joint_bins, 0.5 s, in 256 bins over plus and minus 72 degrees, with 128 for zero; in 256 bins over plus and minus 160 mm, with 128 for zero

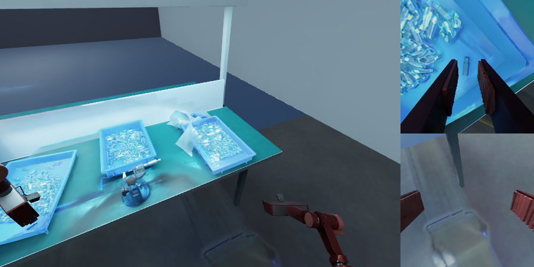R joints 117 -78 -88 -77 17 51 -7, 631 -379 -182, 66 3 -75, 1 -100 -2, 92. L joints 46 46 -67 -105 -47 117 6, 437 586 51, 3 13 -99, -53 -84 -13, 20. Base. Camera 138 -1 644, 79 0 -61, 0 -100 0

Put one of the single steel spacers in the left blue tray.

128 128 128 128 128 128 128 255 115 126 134 123 117 136 119 49 128 128 128
